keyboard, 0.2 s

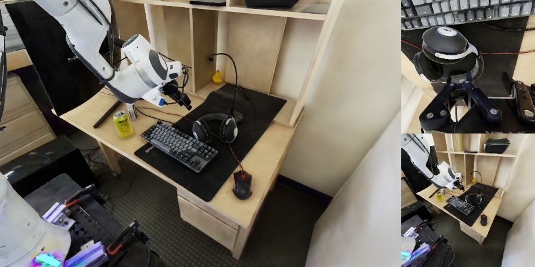R -75 470 749, 43 87 26, -66 10 74, 56. Camera 621, -1 65 76, 100 2 0

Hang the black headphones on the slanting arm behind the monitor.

> d2 f3 w4 x1
